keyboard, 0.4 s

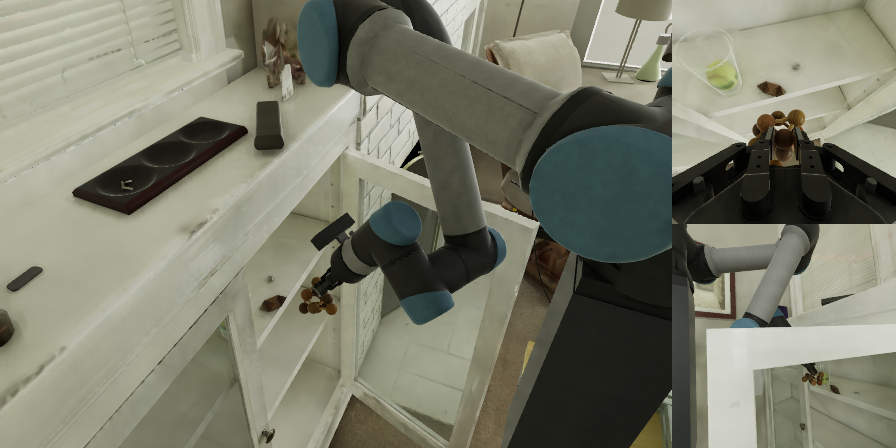R -26 674 695, -44 83 35, 63 0 78, 22. Camera 1101, 0 59 80, 100 0 0

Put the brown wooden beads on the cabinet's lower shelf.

> d5 f113 w12 i1 q2 j1 x22
